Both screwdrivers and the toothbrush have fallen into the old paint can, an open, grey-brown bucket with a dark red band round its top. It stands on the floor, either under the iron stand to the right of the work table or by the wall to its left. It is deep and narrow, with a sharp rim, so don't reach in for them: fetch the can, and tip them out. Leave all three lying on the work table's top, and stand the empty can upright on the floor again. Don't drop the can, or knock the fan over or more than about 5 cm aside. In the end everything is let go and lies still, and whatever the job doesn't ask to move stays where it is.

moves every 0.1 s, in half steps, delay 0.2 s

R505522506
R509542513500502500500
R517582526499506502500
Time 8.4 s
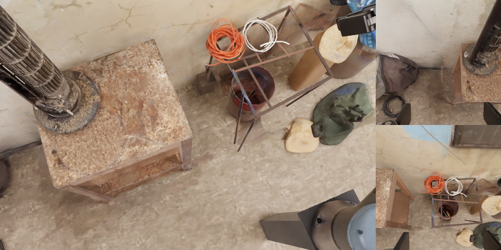C575 R574638341481589542591500542087 L380637259481588543592501539087

R525616535499508502500
R534654546498510501493
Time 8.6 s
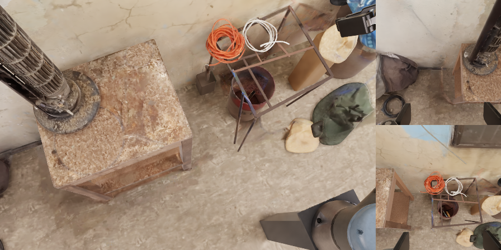C575 R574640341481589542591500541087 L380637259481588543592501539087

R541682552498512501493
R546702556498512501489
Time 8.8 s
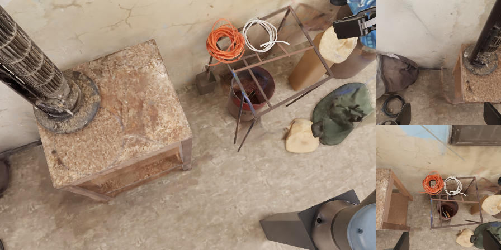C575 R575647343481589542592500540087 L380637259481588543592501539087

R550712555499512502489
R553720554499512502491
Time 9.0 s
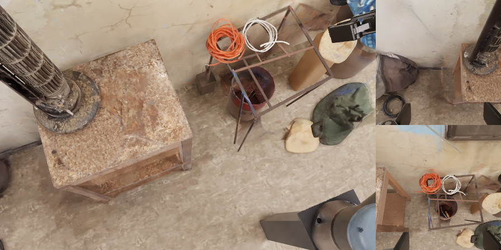C575 R577657347482589542593501538085 L380637259481588543592501539087

R556722550499512504493
R559724545499514504492
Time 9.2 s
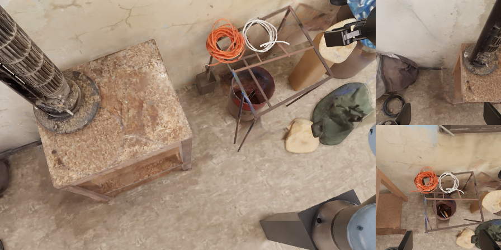C575 R580670350483589543594501535079 L380637259481588543592501539087

R563724540499514504494
R565724534499514502492
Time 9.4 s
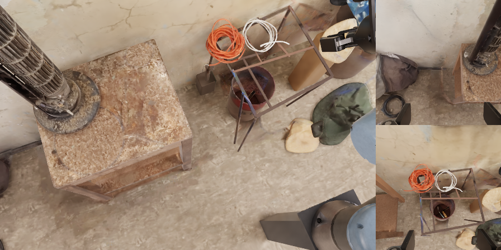C575 R583683354483589543594502533076 L380637259481588543592501539087

R566724531499514502493
R568726525499514502493
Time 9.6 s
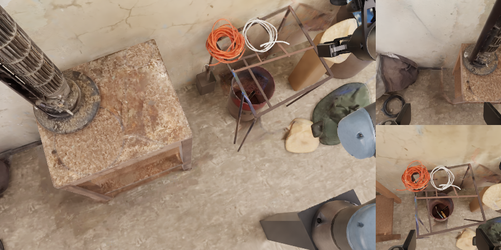C575 R586697357484589543595503530072 L380637259481588543592501539087

R569726519499514502494
R569726513500514500493
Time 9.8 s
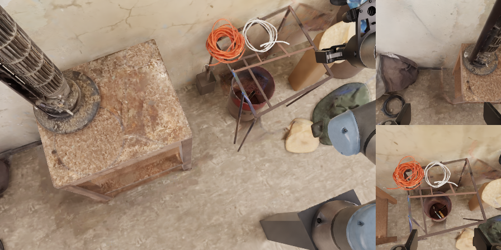C575 R590710359485589543596503527069 L380637259481588543592501539087

R570726509500514500494
R570726503502514501492
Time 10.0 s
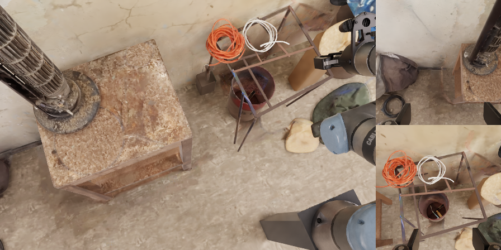C575 R594724361486589544597503524066 L380637259481588543592501539087

R570726498502514501493
R570726490506514502492
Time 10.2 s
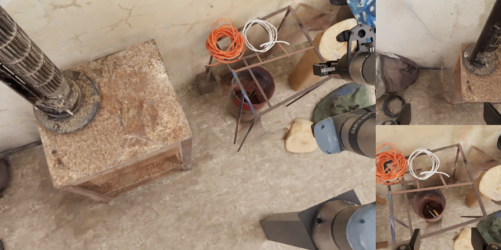C575 R598738362487589544598503522063 L380637259481588543592501539087

R570726484508514500493
R569724479512514502492
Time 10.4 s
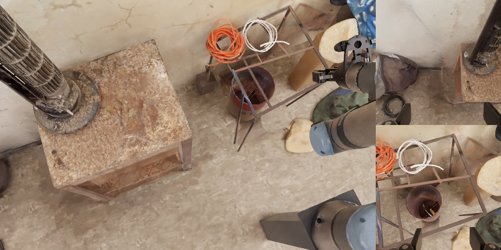C575 R602751362488589545598503519059 L380637259481588543592501539087

R569724473514514502493
R563726473518516501492
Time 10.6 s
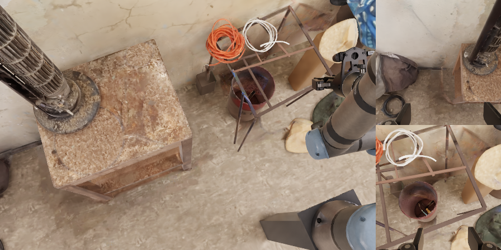C575 R606765362489588547599504516056 L380637259481588543592501539087

R558728476520516502493
R545730491527516502492
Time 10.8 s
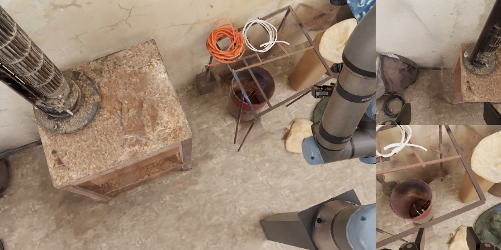C575 R610778361491586549599503513052 L380637259481588543592501539087

R532730504529516502494
R519730520534516504493
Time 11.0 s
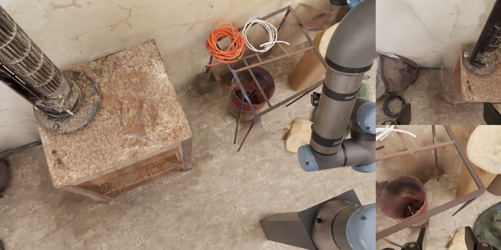C575 R614792360492584553599503510049 L380637259481588543592501539087

R508728534537516503493
R496724547541514504500
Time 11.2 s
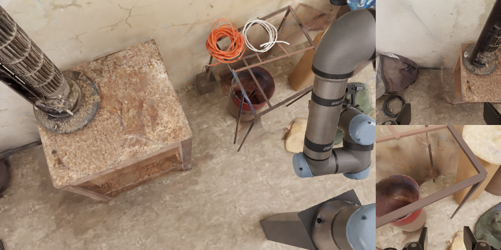C575 R616806360493581558600503507046 L380637259481588543592501539087

R487720557541514504500
R470700572540512506500
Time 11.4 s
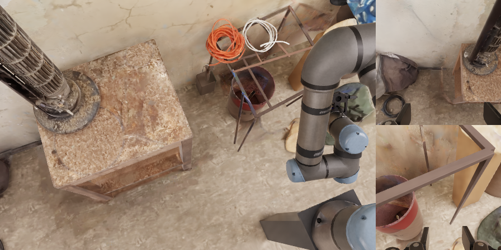C575 R617820363495576565600504504042 L380637259481588543592501539087

R455680585538512505500
R436636593532508504500
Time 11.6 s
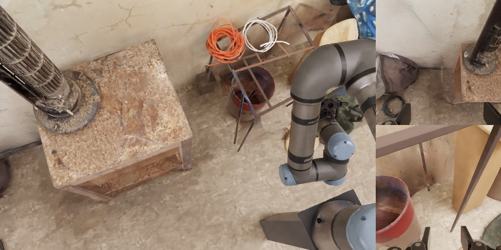C575 R616833366496570571600504501040 L380637259481588543592501539087

R420598599524506503500
R411558594515504500500
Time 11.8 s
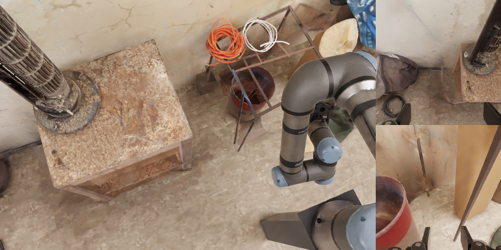C575 R613845371497564577600505499040 L380637259481588543592501539087

R407528586507504498500
R412508576
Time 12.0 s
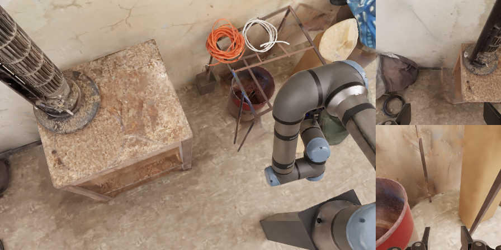C575 R609851377498560580600506498040 L380637259481588543592501539087

R417496567499502498500
R428486557
